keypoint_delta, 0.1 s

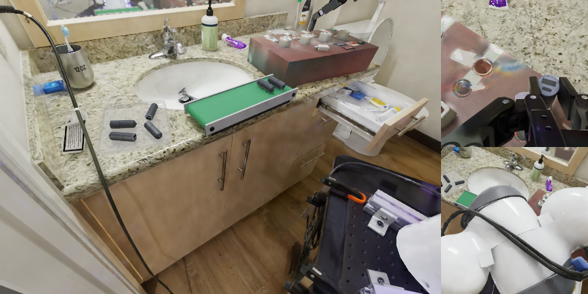R 374 195 925, -64 69 35, 50 3 86, 22. Camera 354, 3 70 71, 100 -4 0

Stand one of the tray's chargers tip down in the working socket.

R500504499512502518489501480
